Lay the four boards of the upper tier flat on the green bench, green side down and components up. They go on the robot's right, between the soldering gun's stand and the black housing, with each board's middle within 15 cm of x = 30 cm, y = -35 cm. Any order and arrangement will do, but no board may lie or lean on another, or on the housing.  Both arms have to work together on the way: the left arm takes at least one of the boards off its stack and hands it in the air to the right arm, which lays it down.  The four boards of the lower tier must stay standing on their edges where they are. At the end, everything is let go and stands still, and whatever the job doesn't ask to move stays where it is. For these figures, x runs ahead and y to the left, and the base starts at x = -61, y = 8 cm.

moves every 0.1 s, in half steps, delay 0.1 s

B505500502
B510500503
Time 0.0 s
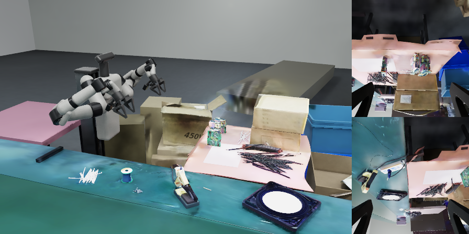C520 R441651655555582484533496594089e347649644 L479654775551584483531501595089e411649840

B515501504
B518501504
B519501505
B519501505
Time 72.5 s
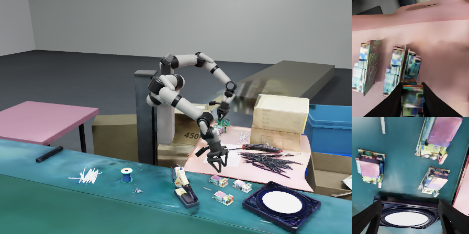C520 R560694584531593483547500588066e482601620 L579701767479597511543499590022e541598789

R513480561502478502500 L498482498
R513480561502476502500 L500462500
R513480563502476502500 L502438502
R515478561502478502500 L504424502
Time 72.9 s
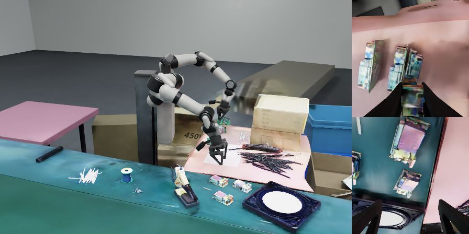C520 R562691597531595490533499594066e480598621 L579697766478597511544500590022e540596789

R510486537502486500500 L504446500
R514484537500484500500 L505458487501506492490
R516480551500480500500 L500460482503512488490
R519474566502476500500e504488502 L507466471504518477490
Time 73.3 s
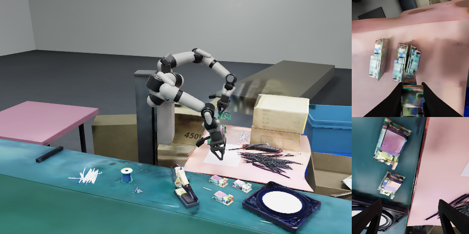C520 R562689606530595495522499597066e480597622 L578687765481597512547499588022e536591788

R519476564502476500500 L513482470503520470490
R505490562505478506500 L511492469505524469490
R495500565505478509500 L509494473505524469490
R511488567504478504500 L513494468504524467490
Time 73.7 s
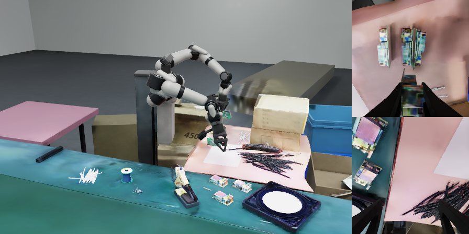C520 R565683618529596500507498600066e480596622 L579684757501599514559488580022e531585789

R520482570504476500500 L511494469504524467490
R519480566504476500500 L511492469504524467490
R520478568502474500500 L511492469505524469490
R518478568502476502500 L513492468505522469490
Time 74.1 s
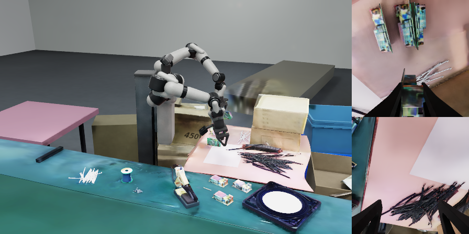C520 R567681631526596507492495600066e482598621 L580684748525596513569473568022e527582789

R518478568502476502500 L512494466504522467490
R518480568504476500500 L510494465504524467490
R518480570504476500500 L508492465505524469490
R516480571504476502500 L510492465505524469490
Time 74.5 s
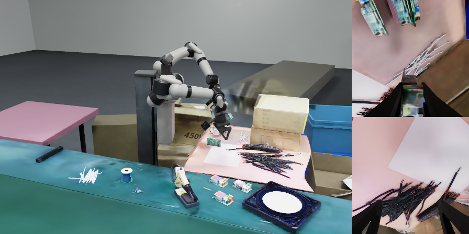C520 R569677643522597512476494597066e487603619 L582683741547588509571457555022e526581788

R518476572504476500500 L510492463504526467490
R518478572504476500500 L510494461504526467490
R518478570504476500500e552544494 L508494461505524469490
R520476570504476502500e554542500 L509494459505524469490
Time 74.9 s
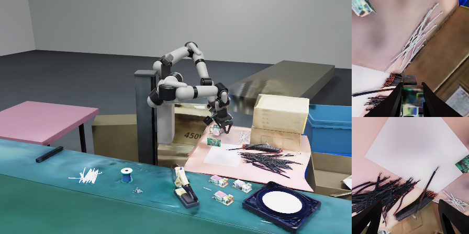C520 R571673657518597516461492592066e494609618 L583682733565576501569440541022e526581787

R516482569504476502500 L507496459505526469490
R512486571506476503500 L506496459505526469490
R518474572506476499500 L504498459503524472490e527518491
R518476568504478502500 L504498459503524472490e529524493
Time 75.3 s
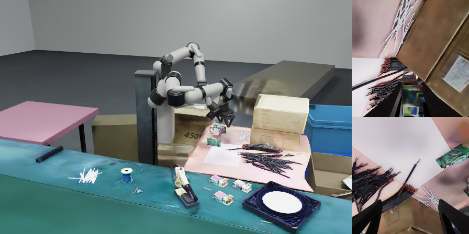C520 R573670669513597521447489584066e505615619 L585681725580560490560425527022e530581783

R514478571504478502500 L504500461503524472490
R516476571504476500500 L504498459505526469490
R514478569504476502500 L502498460503524472490
R509488545502486502500e531490523 L501498472502514482490e521520494
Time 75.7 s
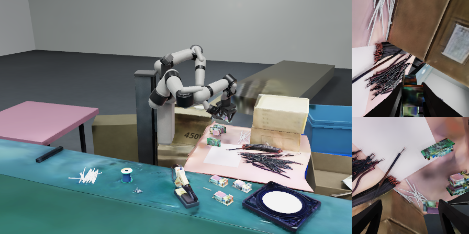C520 R575666682507597525435486575066e515617623 L585680716587543476547413515022e535585780

R508492539502488500500 L503500475502514484490e522524498
R512494539502488498500 L507496475502516478490
R507498542504488502500 L508496479502514480490
R503508530502492502500 L504500483502512486490
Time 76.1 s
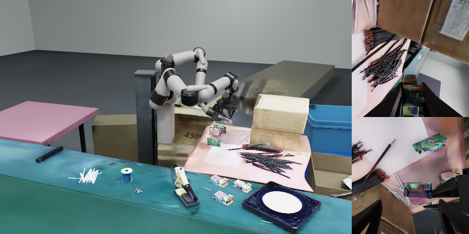C520 R576665689504596526429484569066e521616627 L585680710588532466537408510022e539589778

R506512517 L504496485501510488490
R504518514e503492506 L507496489501506488490
R507514511e498488504 L505500491501506490490
R507506511 L503500492501506492490
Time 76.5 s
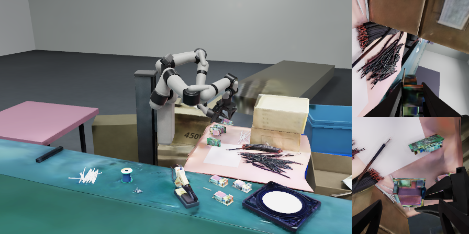C520 R576668692501597526427483567066e522616629 L585679708588526460531405507022e540590776

R511504509 L504498496501504492490
R509506509 L505496493501504492490
R507510511502498498500e499482506 L505498493501504492490
R507510511e497478508 L506498495501504492490
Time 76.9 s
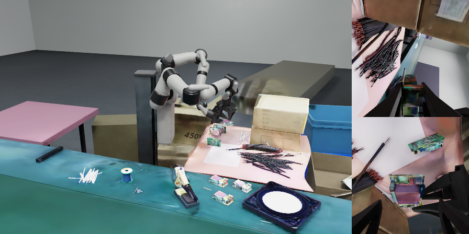C520 R576670693502597526427484567066e522615629 L585679706587523457528404505022e541590774

R507496511 L504498498
R511490509 L504498502
R507494509 L504498502
R505496509 L504498502
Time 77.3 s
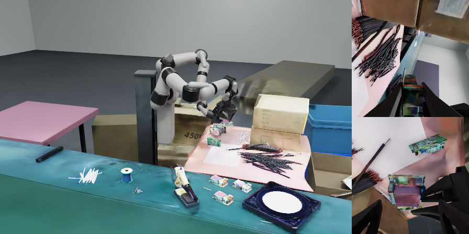C520 R577671693502597525427484566066e522612630 L585680705587522456526404505022e542591773

R507496509 L504498502
R505498506 L504498502
R500498504
hold
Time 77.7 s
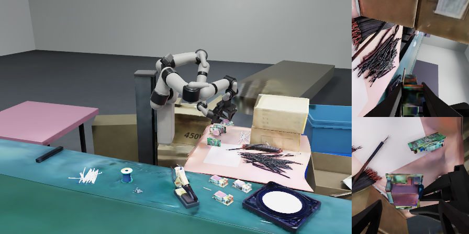C520 R577671694502596526427484566066e522613630 L585679705587521456525403505022e542591773

hold
hold
R504512502
R506522501500502500500
R506524503
